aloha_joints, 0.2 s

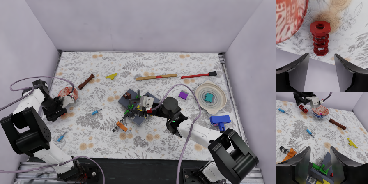R joints 38 95 43 51 -40 -16, 290 56 199, 20 98 -1, 94 -19 27, 38. L joints 27 110 74 -55 0 84, 284 490 41, 0 0 -100, -84 -54 0, 50. Camera -5 10 909, 46 2 -89, 2 -100 0
[0.464, 1.912, 1.291, -0.956, -0.007, 1.475, 0.54, 0.666, 1.659, 0.750, 0.894, -0.705, -0.277, 0.41]

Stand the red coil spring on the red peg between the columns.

[0.457, 1.923, 1.268, -0.911, 0.001, 1.476, 0.55, 0.666, 1.659, 0.750, 0.894, -0.705, -0.277, 0.40]
